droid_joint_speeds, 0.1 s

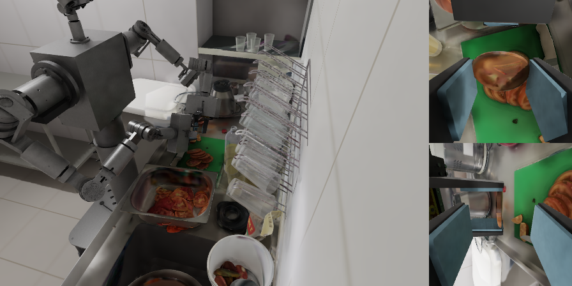R joints 136 -94 26 90 42 -52 -98, 394 60 219, 24 83 -51, -1 -52 -85, 45. L joints -135 -81 150 -101 -56 83 31, 405 106 203, 0 -52 -85, -98 19 -11, 39. Camera 726 -793 888, -21 75 -63, 96 27 0

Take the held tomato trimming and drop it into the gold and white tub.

[0.00, 0.00, 0.00, 0.00, 0.00, 0.00, 0.00, 0.44, -0.13, -0.20, 0.09, 0.01, 0.03, 0.05, -0.21, 0.66]
